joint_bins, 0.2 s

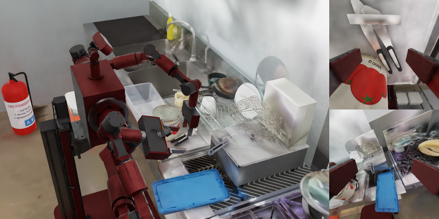R joints 129 11 -21 -140 126 107 85, 184 -500 437, 93 -2 -37, -15 -94 -32, 92. L joints -14 111 34 -53 -133 73 -54, 462 -16 59, -13 2 -99, -14 -99 0, 77. Camera -265 -1450 1291, 31 76 -56, 92 -38 0

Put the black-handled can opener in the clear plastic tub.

128 128 128 128 128 128 128 254 132 128 131 129 129 125 127 212
